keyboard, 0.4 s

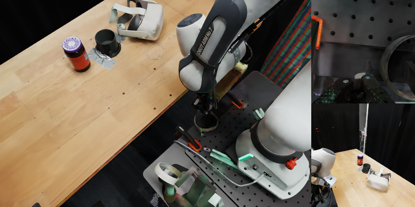R 193 745 352, 33 89 -32, -68 -1 -73, 41. Camera 770, 0 89 45, 100 0 0

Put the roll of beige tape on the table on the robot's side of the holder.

> d2 f7 s2 x1
